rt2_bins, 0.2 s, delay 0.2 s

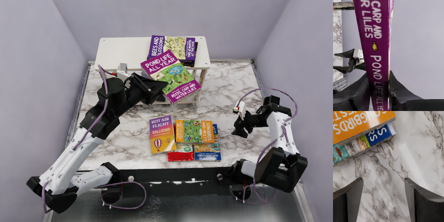R 215 -303 123, 30 59 -75, 89 -46 -1, 64. L 245 52 431, 72 -69 -11, 1 -14 99, 22. Camera -146 52 945, 49 -2 -87, -3 -100 0

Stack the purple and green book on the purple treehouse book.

0 128 128 128 128 128 128 66 146 123 131 127 130 140 255
